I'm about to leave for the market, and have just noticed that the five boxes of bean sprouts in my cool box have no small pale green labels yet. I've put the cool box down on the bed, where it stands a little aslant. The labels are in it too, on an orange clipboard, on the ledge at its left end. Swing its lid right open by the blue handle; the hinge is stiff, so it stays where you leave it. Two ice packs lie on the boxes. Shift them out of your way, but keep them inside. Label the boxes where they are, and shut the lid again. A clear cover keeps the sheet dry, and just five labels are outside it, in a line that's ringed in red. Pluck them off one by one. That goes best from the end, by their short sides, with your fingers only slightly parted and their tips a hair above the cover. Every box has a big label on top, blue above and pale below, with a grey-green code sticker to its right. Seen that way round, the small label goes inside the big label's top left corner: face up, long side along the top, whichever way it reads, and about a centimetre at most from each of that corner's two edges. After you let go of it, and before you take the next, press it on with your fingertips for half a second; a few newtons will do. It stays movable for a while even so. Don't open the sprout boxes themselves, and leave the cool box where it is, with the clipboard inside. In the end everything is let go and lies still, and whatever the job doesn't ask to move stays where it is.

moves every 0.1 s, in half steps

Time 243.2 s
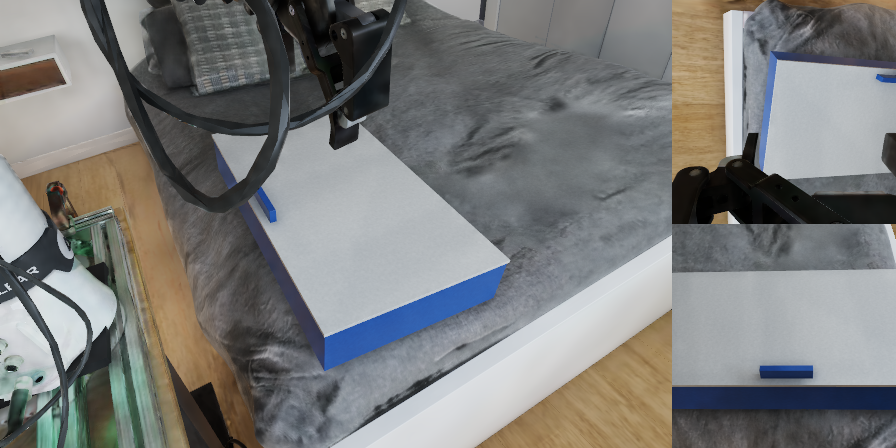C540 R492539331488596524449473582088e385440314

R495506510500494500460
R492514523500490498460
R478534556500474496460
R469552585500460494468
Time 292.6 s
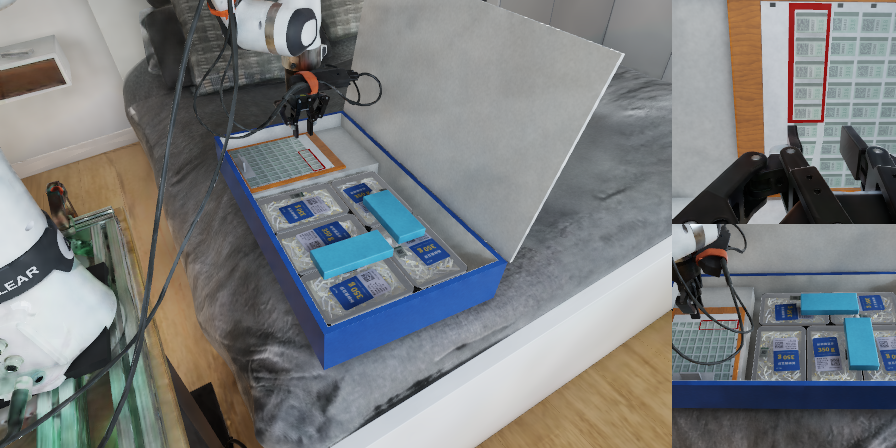C540 R465635497486599499412487455035e445504403

R498500494
R498500494
R500498494
R500498496
R500496498
R502496498
R502496498
R502506498
R500516498
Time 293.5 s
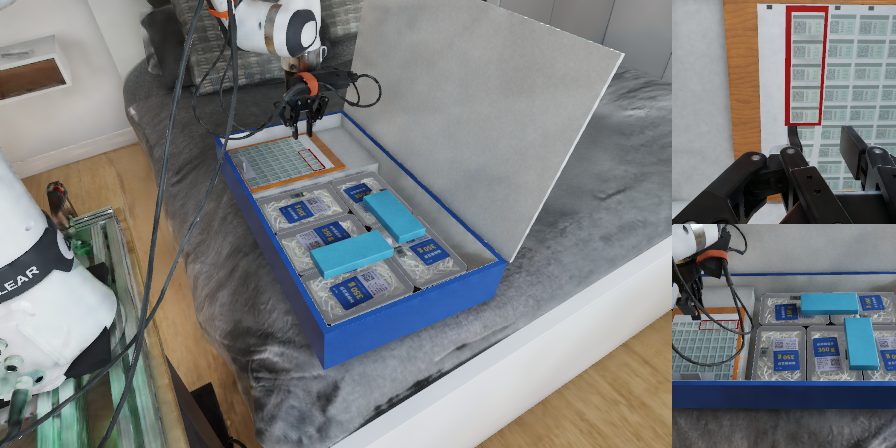C540 R464635497486599499412487455035e445504403

R500534500502498500500
R498552502
R500556506
R503556510504498498500
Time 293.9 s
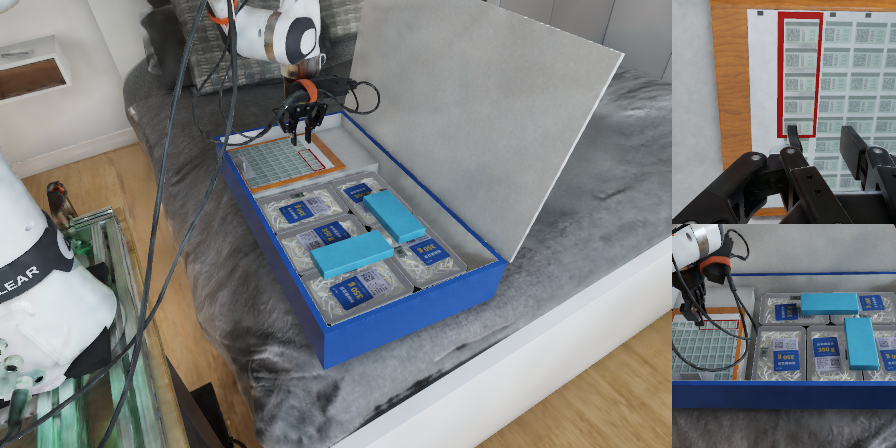C540 R463640494485599497412485454035e445506403

R507542515506498498500
R512528521506498496500
R514518523506500496500
R514514523506500496500
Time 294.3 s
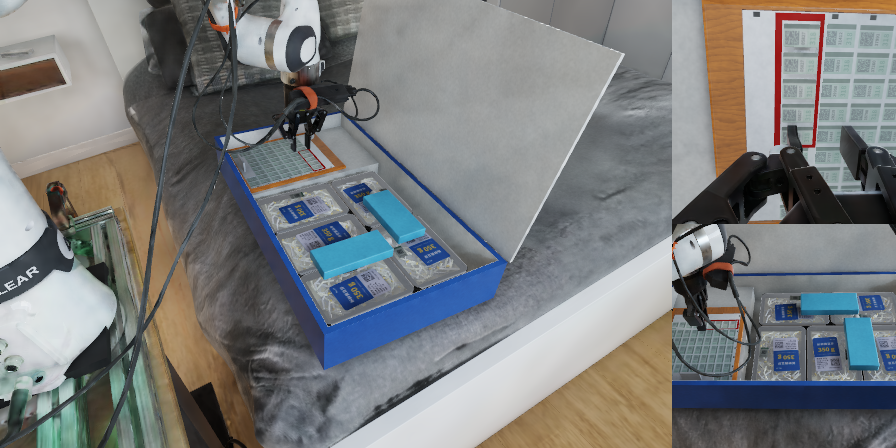C540 R462642494485599497413485453035e445508403

R514514523506500496500
R514514521506500496500
R511514517
R507514513
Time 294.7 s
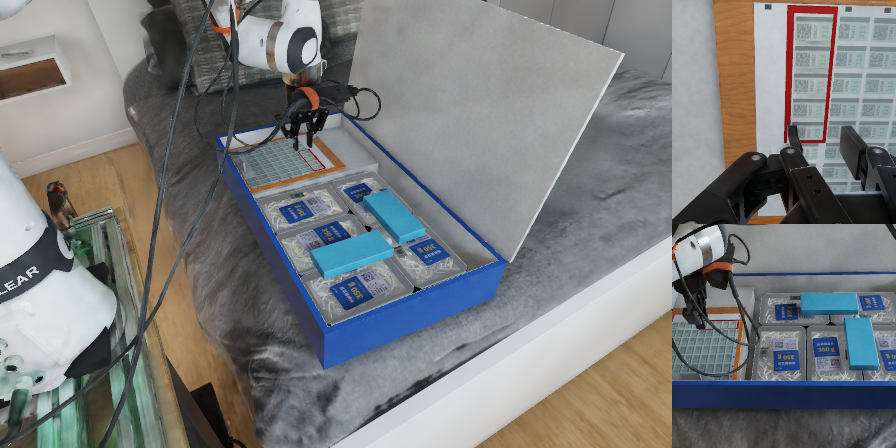C540 R464643496485599500412487453035e445509404

R505510508
R502504504
hold
R502496500
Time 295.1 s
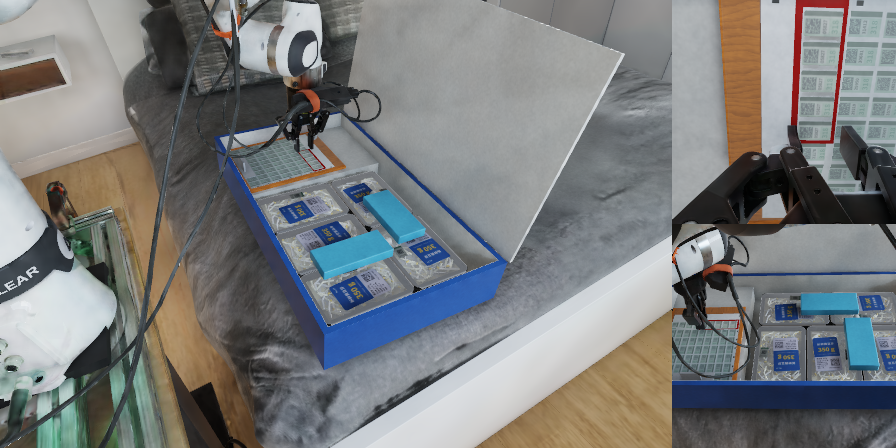C540 R464644497486599500413488453035e445511404

R502496498
R502496496
R500498496
R500498496
R500498496
R498498496
R498496496
R498502498
R498506500
R498508500
R496512500
R496514498
R498514498
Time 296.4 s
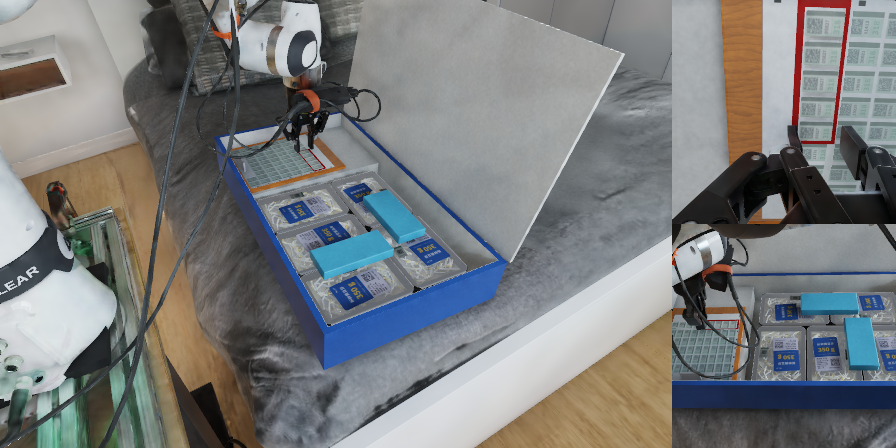C540 R464645497487599500413488452035e444511404

R498514500
R498512500
R500510502
R500508504
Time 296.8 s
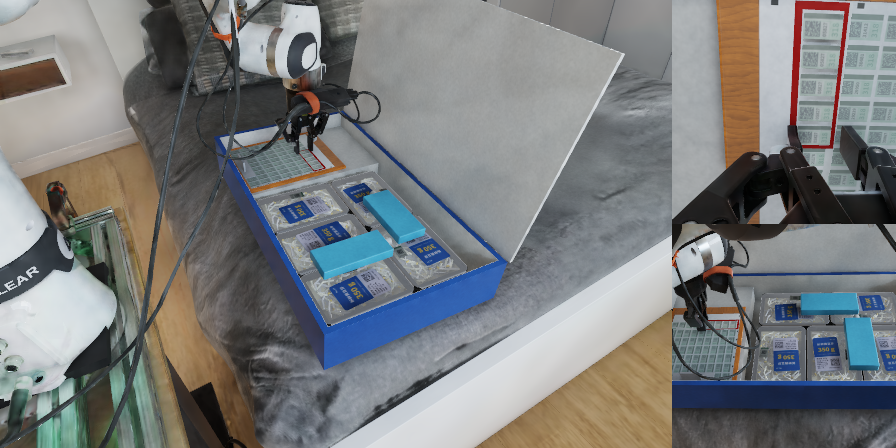C540 R464646496487599499413488452035e444512404

R500508504
R500506504
R500506504
R500506506
R500504504
R500502504
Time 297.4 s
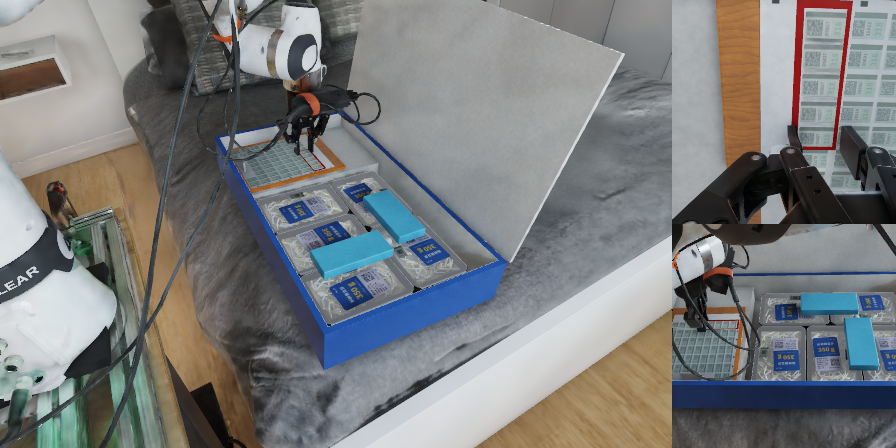C540 R464647497487599500413488453035e444513404

hold
hold
hold
hold
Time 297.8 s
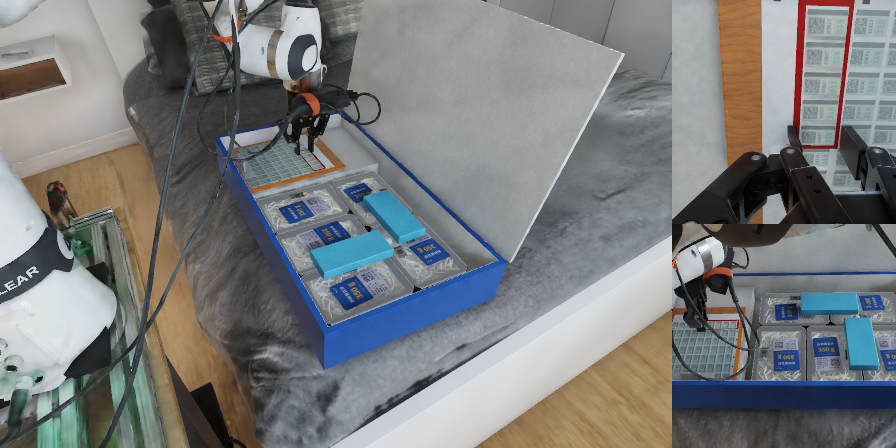C540 R464647497487599500412488453035e444513404

R500500498498500500476
R500500498498500500476
R500500498498500500480
R498500496498500500490
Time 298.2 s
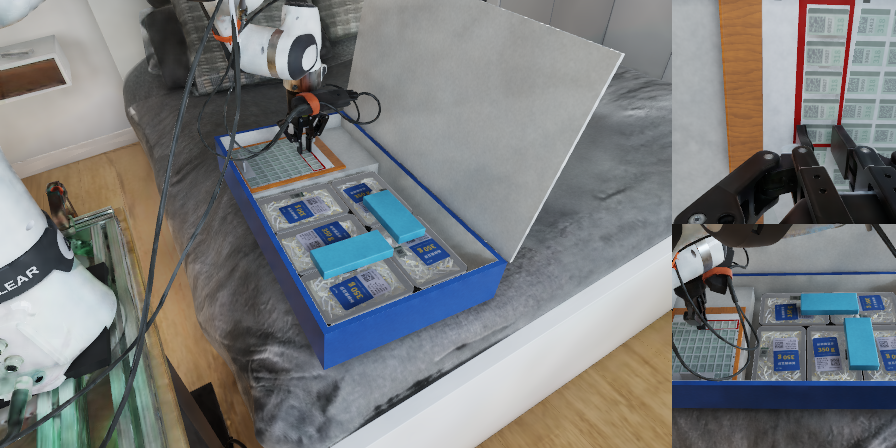C540 R464647497487599500412489453022e444513404

R498500496498500500490
R498500496498500500490
hold
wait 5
R498486496
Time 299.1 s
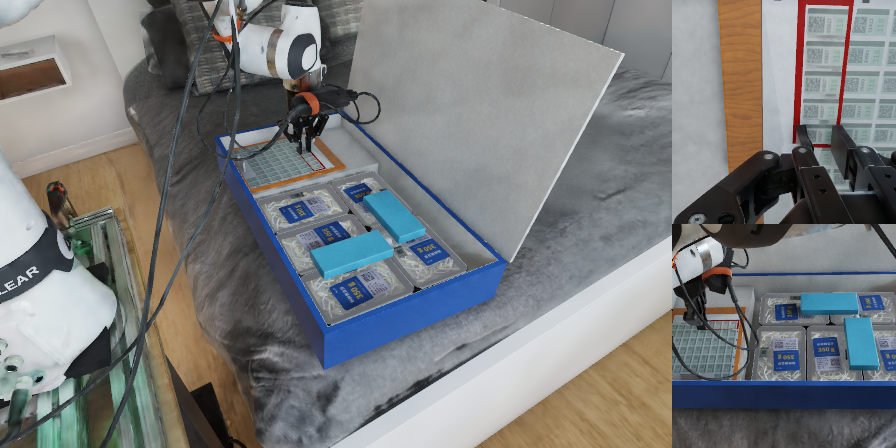C540 R464646497487599499412488453022e444513404

R498474494
R505444490
R513416485
R535418455500498502490
R554430421
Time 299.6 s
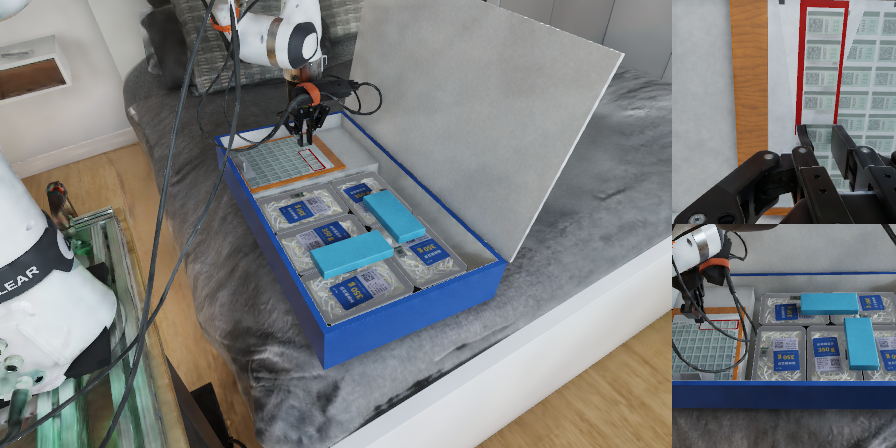C540 R466640497488599499412489454022e445508403

R580456373500494502490
R598478342500492502490
R605490329504488502490
R603492327506488502490
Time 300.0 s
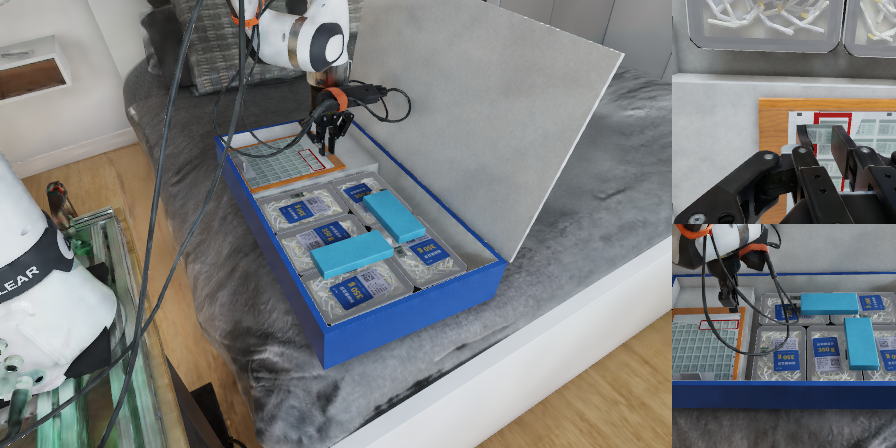C540 R482640478487599496413487453022e454500396

R586496347508488501490
R570496368508488501490
R535516411508490501490
R510534447508490499490
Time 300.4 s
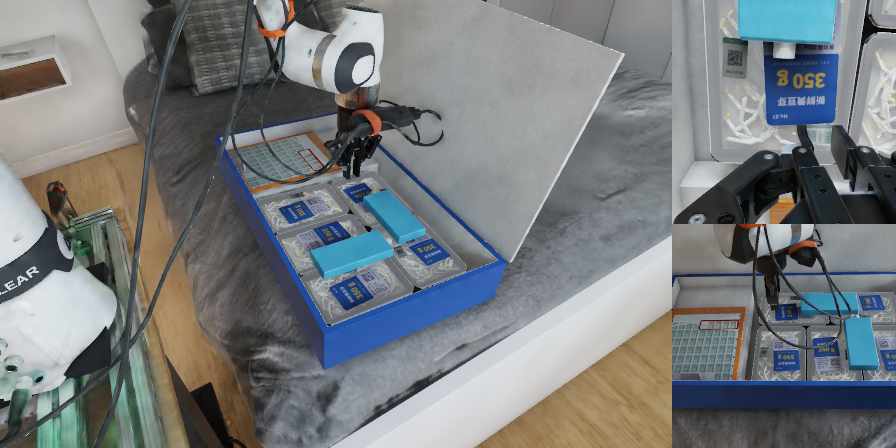C540 R494643458486599496414486452022e462496388

R492536479508492499490
R486534497510492497490
R491524507510492497490
R495514508510492497490
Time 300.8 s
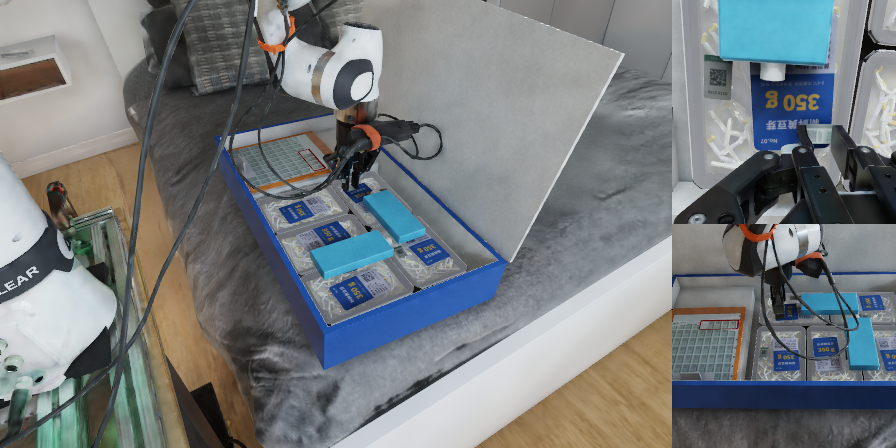C540 R492649456485599496414485451022e463498388

R501504508508494497490
R503498510508494497490
R505496510508494497490
R505494512508494497490
R505494510508494497490
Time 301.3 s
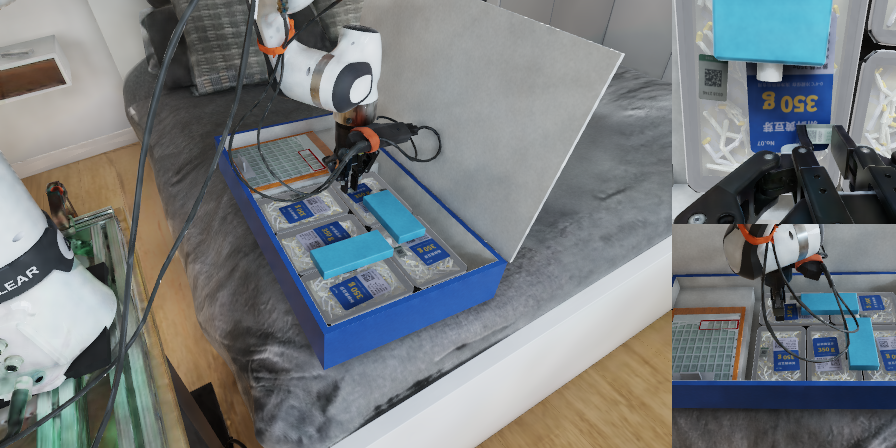C540 R492650455485599496414485450022e463499388

R505494510508494497490
R505496508508496497490
R500496504506498500490
hold
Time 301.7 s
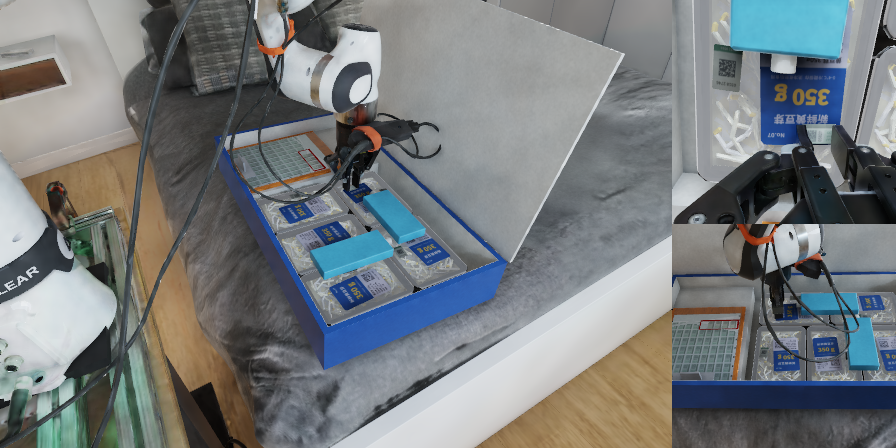C540 R493649457487599499415488448022e463499388

R496498496
R496498494
R498496496
R500496496
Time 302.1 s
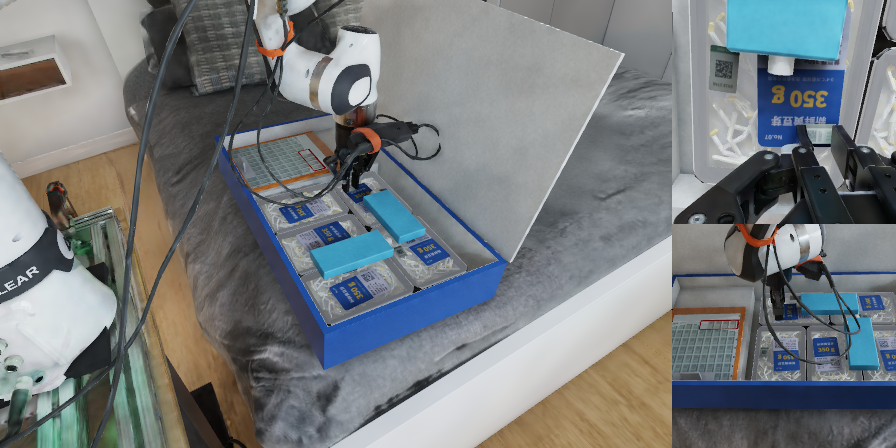C540 R493650457487599499416489448022e463499388

R500494500
R498494500
R496494502
R494494502
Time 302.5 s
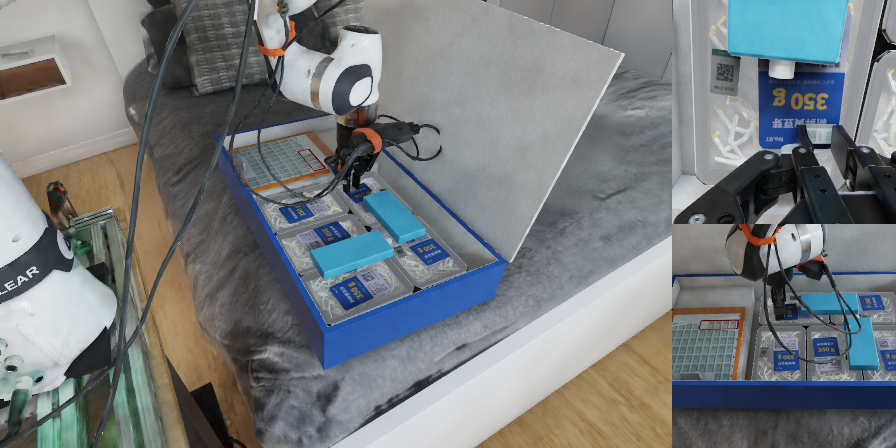C540 R493650457487599500415488448022e463499388

R496496502
R498496500
hold
hold
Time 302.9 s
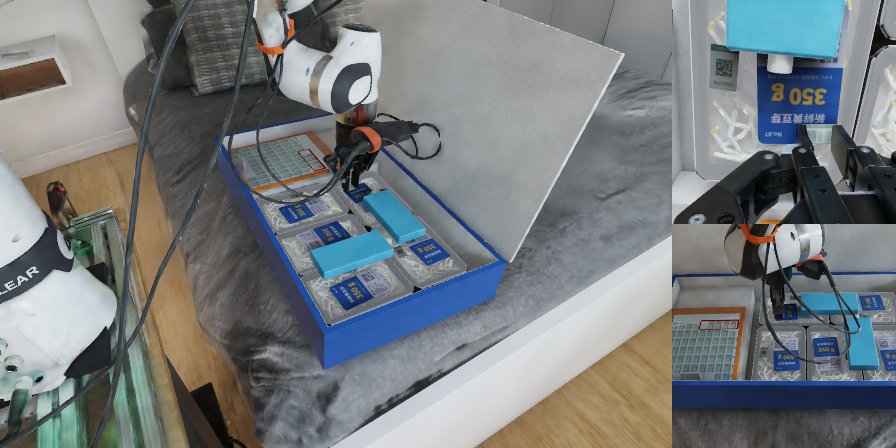C540 R493649457486599500415488448022e463498388

hold
R500502498498500500514
R500500498498500500509
R500500500498500500508
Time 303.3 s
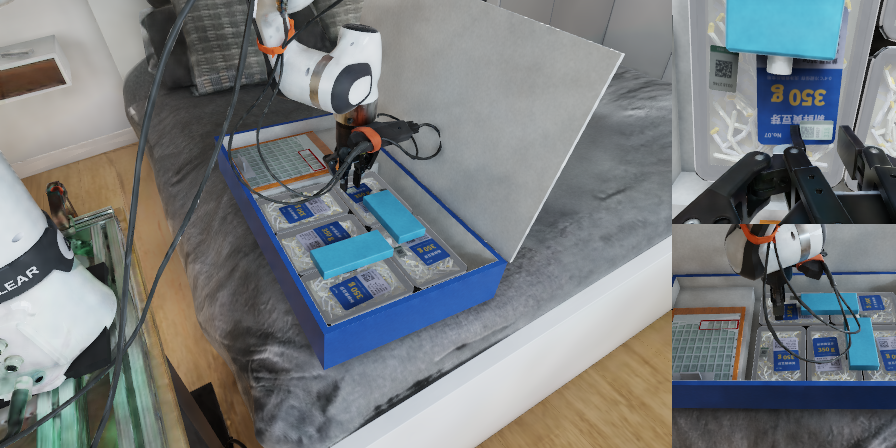C540 R493649457486599500415488448031e463498388

R500500500
R500500500
hold
R500500500
R500500500
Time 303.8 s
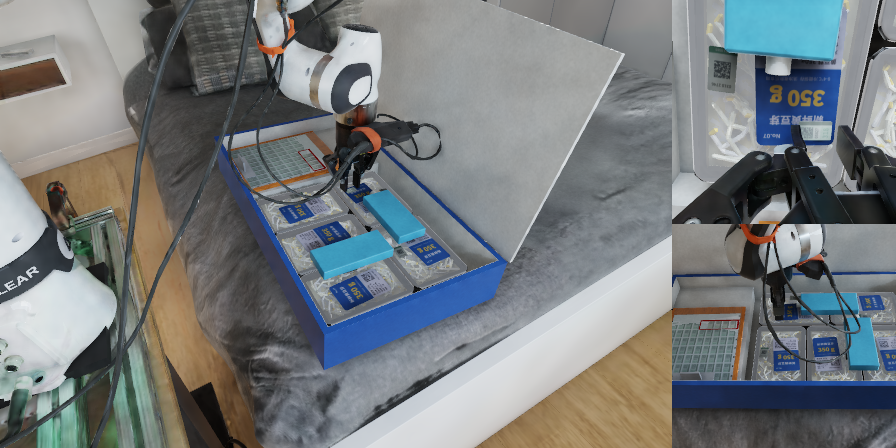C540 R492649456486599500415488448031e463498388

hold
hold
hold
hold
hold
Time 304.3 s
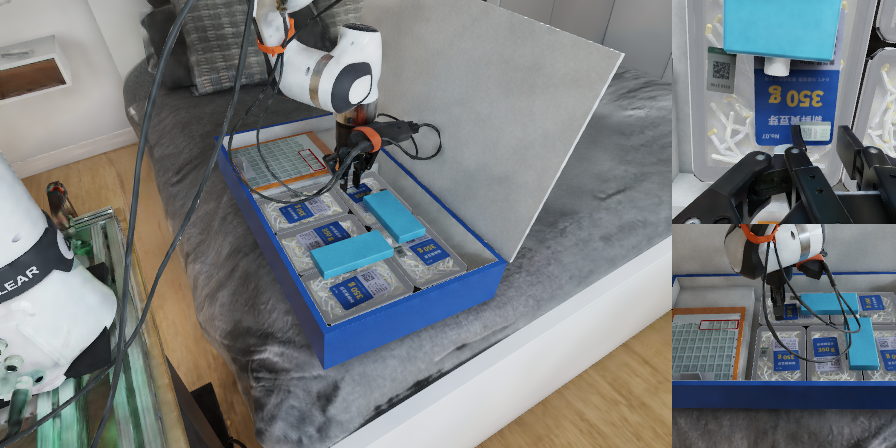C540 R492649456486599499415488448031e463498388

R502502504500500498469
R502502504500500498469
R502504504500500498474
R504508502500500498484
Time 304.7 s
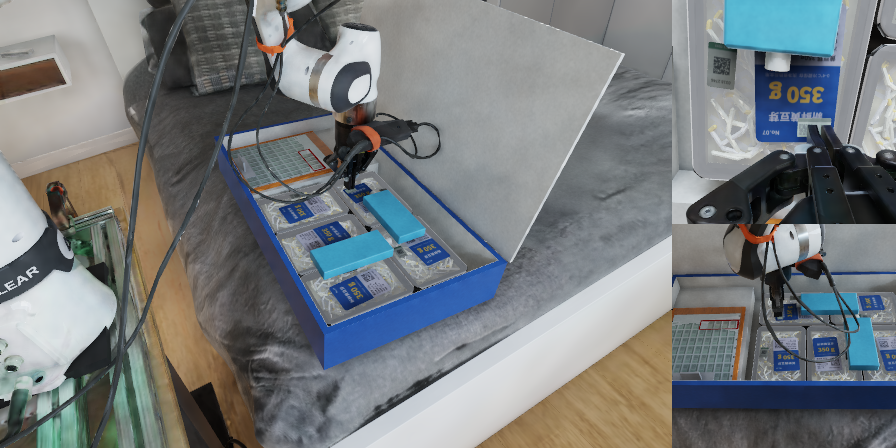C540 R492649457486599499416488448003e463498388

R504510500500500500494
R504512498
R504514498
R502516498
R502518498
R502520496
R502522496
R500522496
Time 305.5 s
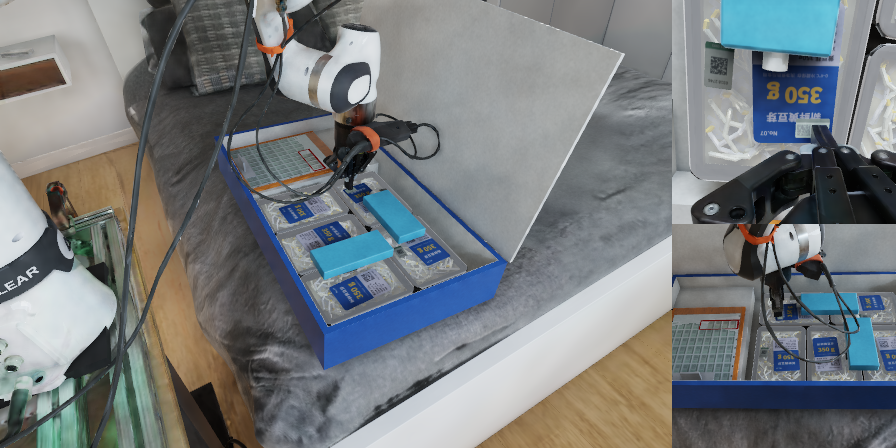C540 R492649457486599499416487448000e463498388

R502522496
R504520498
R504518500
R504516500
R504516500
R506516500
R506514500
R504514500
R504514500
R504514500
R504514500
R504514500
R504514500
R504514500
R504514500
R500504498
R496494496
R498484496
R500472496
R500444500
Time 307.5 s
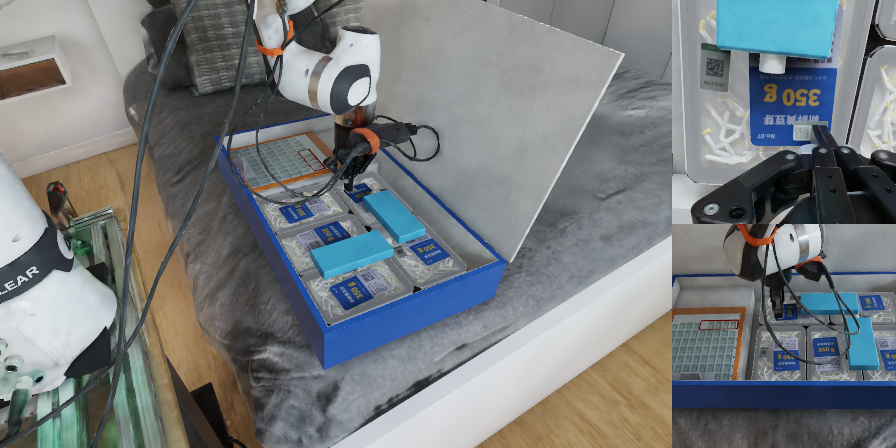C540 R492650456486599499416487448000e463498388

R500416504
R480410530500502498536
R458412550500504500536
R418428581496506502532
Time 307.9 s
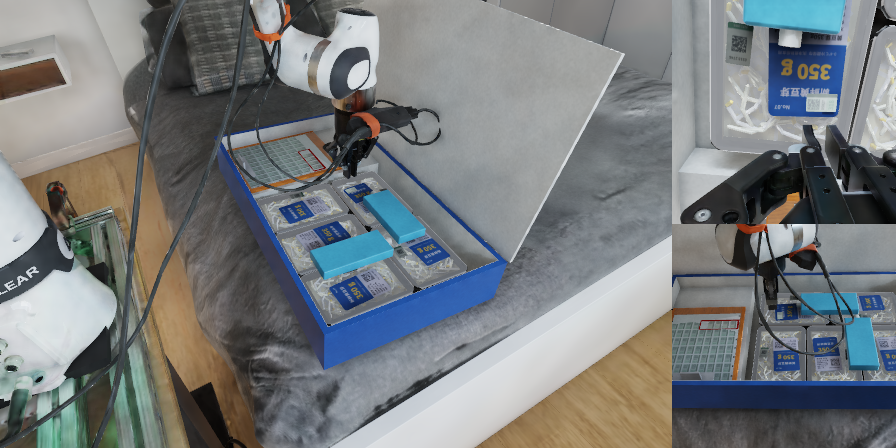C540 R492642462488599501415490448018e461495389

R392444609496508502522
R386456625494508502513
R388462635496508502500
R408476624496510502500
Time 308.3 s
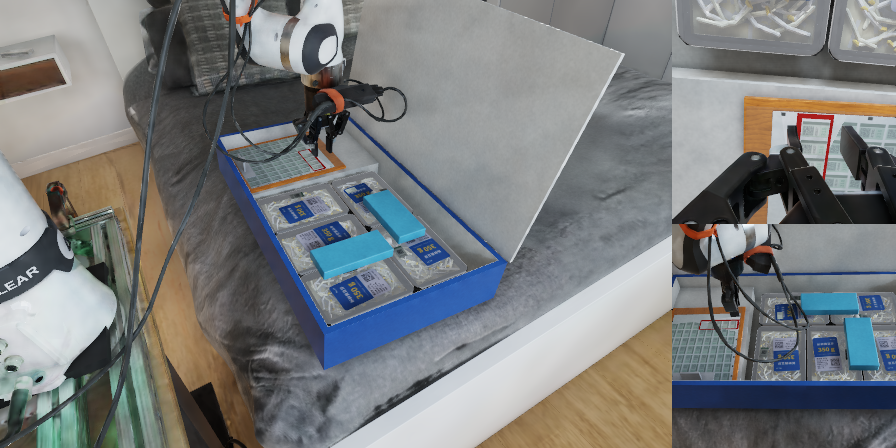C540 R475637480488599500414489449036e452495396

R425492610496510502500
R452520576496508502500
R472544548498508502500
R490548523498506502500
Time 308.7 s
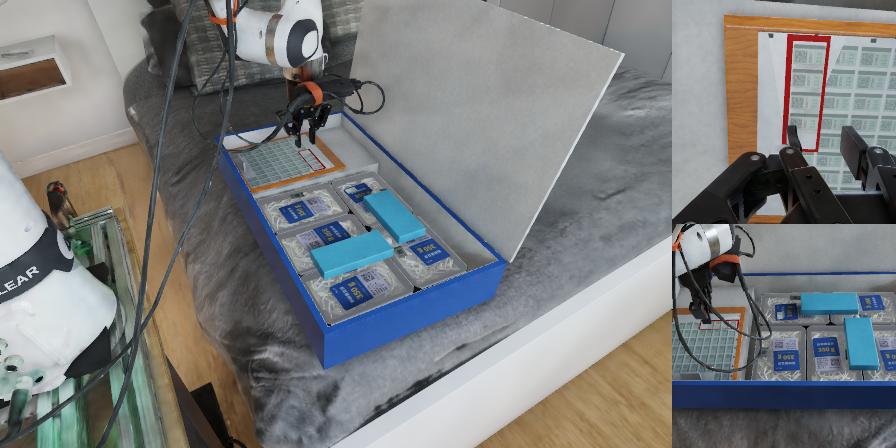C540 R466639492487599500414489451036e446502402

R499542510498506502500
R505520508
R505502510
R503488512
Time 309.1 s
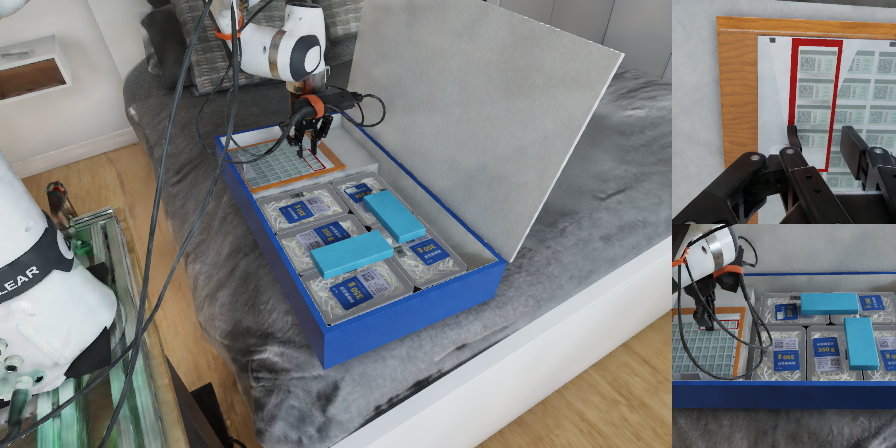C540 R466646492487599500413488452036e446508403

R501482510
R499482508
R498484506
R496486502
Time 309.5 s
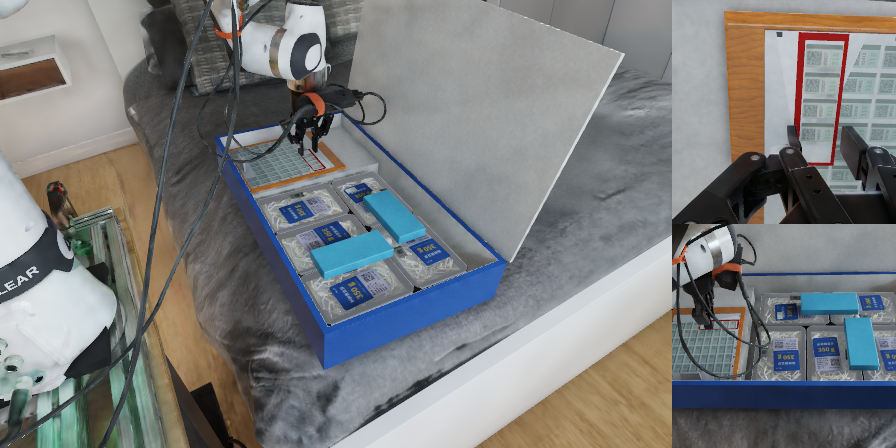C540 R467645493487599500413489452036e446508403

R496488498
R496490496
R498492496
R498492496
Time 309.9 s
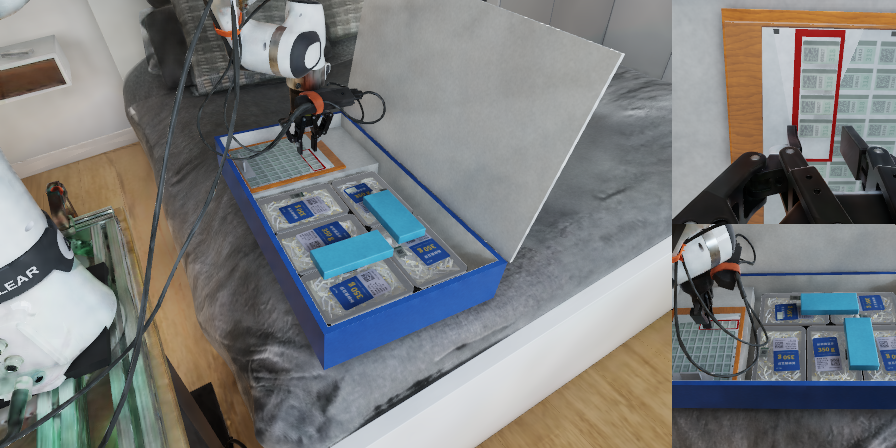C540 R466644493487599500412488453036e446508403

R500494496
R500496496
R498498496
R498500496
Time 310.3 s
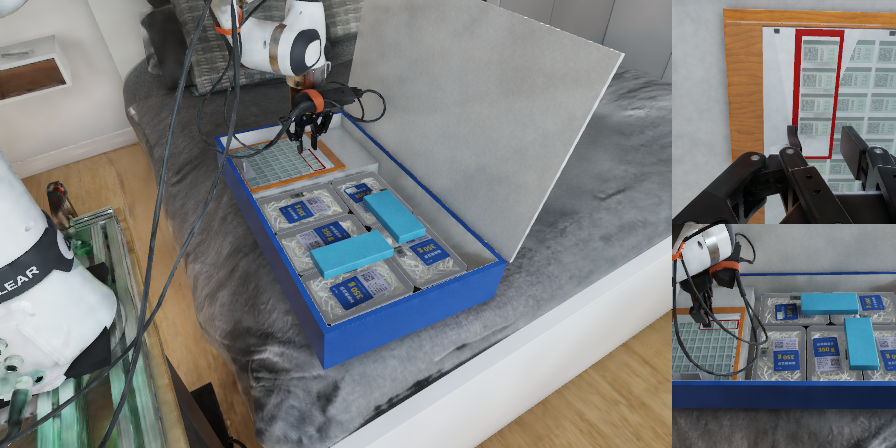C540 R466643493487599500412488453036e446507403

R498500496
R498500496
R498500496
R498500496
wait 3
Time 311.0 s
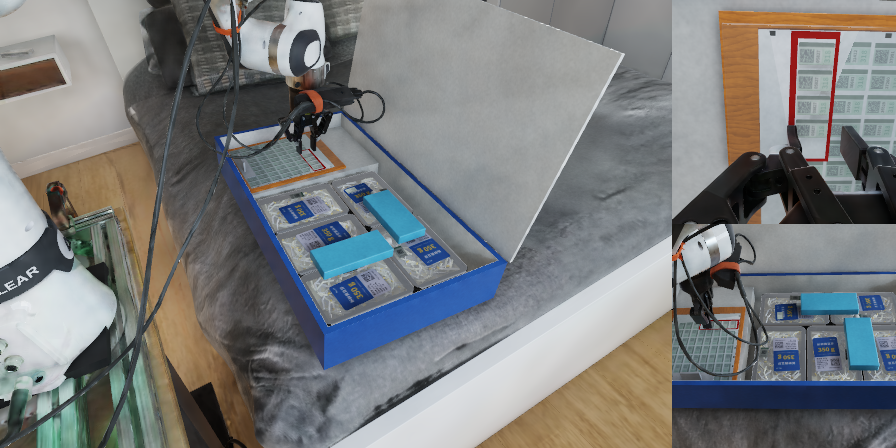C540 R466643493486599499413488453036e446507403

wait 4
R502508504
R504512506
R502518506
R502522504
R502524504
R502526504
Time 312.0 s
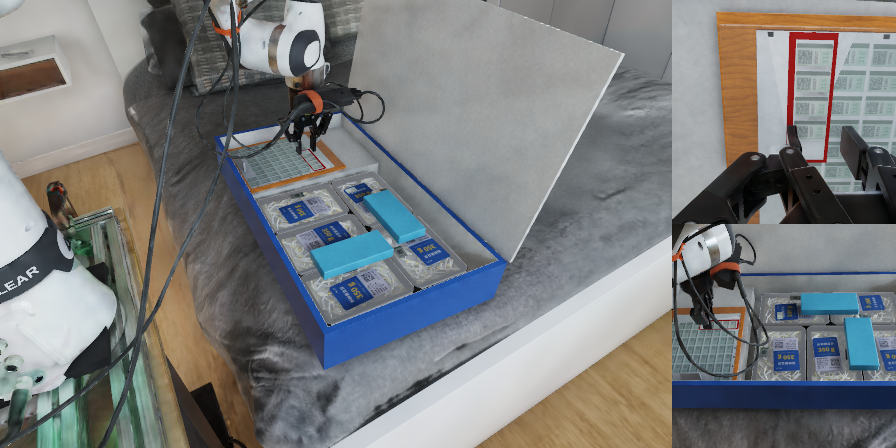C540 R466644492486599499413487453036e446507403

R502524506
R503524508
R505520510
R505518510
